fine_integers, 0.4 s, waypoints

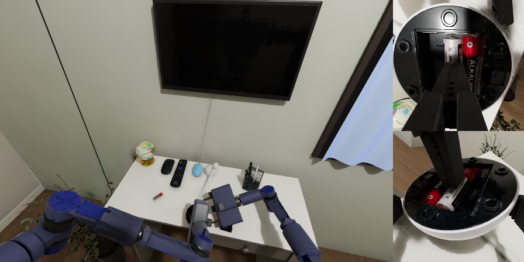R 464 -42 43, -11 93 -35, 86 27 44, 79. L 444 -14 51, 66 5 -75, -75 20 -64, 0. Base. Camera 40 -3 783, 80 -2 -59, -2 -100 1
46354,-4242,4342,-9970,-19163,-12364,7917,44442,-1374,5144,-16046,19173,-5440,0,0,0,0

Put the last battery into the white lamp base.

46200,-4180,4356,-9884,-19194,-12358,6646,43940,-876,6541,-16437,19630,-5244,1500,-2,-2,-1
